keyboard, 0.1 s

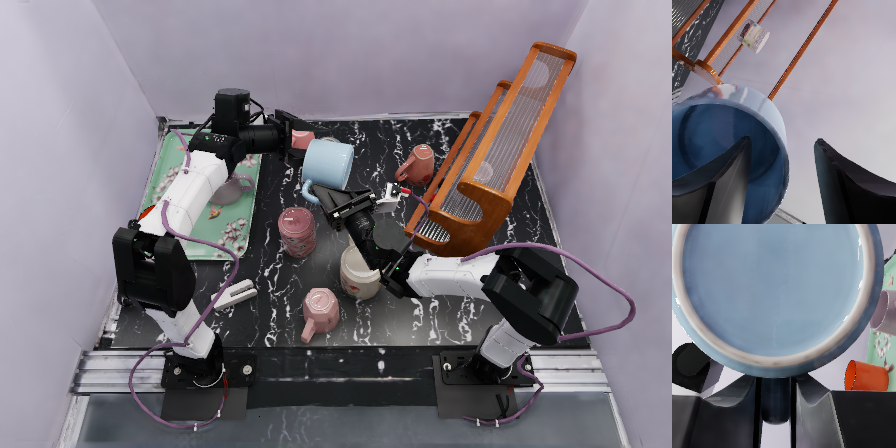R -36 687 483, -46 -17 87, 0 98 19, 16. L -41 644 574, 86 35 36, 9 -82 57, 47. Camera 953, -1 86 50, 100 1 0

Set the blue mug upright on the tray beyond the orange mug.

R> x16 L> x46
